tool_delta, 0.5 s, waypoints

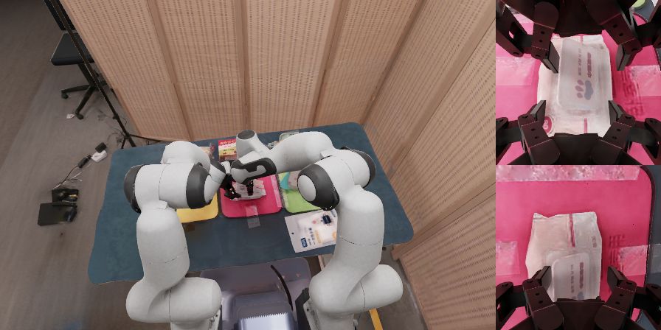R -6 1131 650, 3 99 -14, 9 -14 -99, 68. L -62 1151 654, 58 81 7, 12 0 -99, 72. Camera 1182, -1 82 57, 100 1 0

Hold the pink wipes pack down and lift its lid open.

R497497487500497498499 L496503501498499501460
